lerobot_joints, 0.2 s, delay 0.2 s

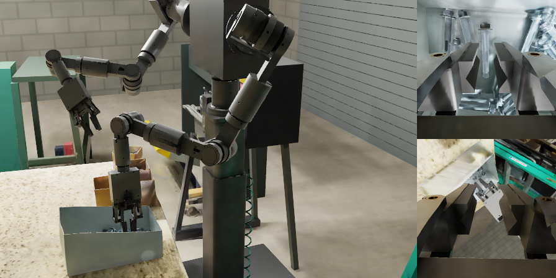R joints 146 -110 -32 -70 -1 125 117, 529 -64 328, -26 72 -64, -78 24 58, 24. L joints 59 103 -64 -73 -4 106 -140, 489 258 80, 0 14 -99, 100 4 1, 15. Torso joints 212. Base. Camera 759 1609 889, -35 -87 -34, -93 37 0
{"right_j1.pos": 146.5, "right_j2.pos": -110.0, "right_j3.pos": -31.7, "right_j4.pos": -69.7, "right_j5.pos": -0.6, "right_j6.pos": 125.2, "right_j7.pos": 117.1, "right_grip.pos": 33, "left_j1.pos": 59.2, "left_j2.pos": 102.6, "left_j3.pos": -64.1, "left_j4.pos": -73.2, "left_j5.pos": -3.7, "left_j6.pos": 105.5, "left_j7.pos": -139.7, "left_grip.pos": 21, "t1.pos": 212.5, "forward.pos": 0.0, "left.pos": 0.0, "turn_left.pos": 0.0}

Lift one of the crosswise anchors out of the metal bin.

{"right_j1.pos": 146.5, "right_j2.pos": -110.0, "right_j3.pos": -31.7, "right_j4.pos": -69.7, "right_j5.pos": -0.6, "right_j6.pos": 125.2, "right_j7.pos": 117.1, "right_grip.pos": 36, "left_j1.pos": 59.8, "left_j2.pos": 100.2, "left_j3.pos": -60.7, "left_j4.pos": -70.9, "left_j5.pos": -6.8, "left_j6.pos": 101.4, "left_j7.pos": -141.6, "left_grip.pos": 24, "t1.pos": 212.5, "forward.pos": 0.0, "left.pos": 0.0, "turn_left.pos": 0.0}
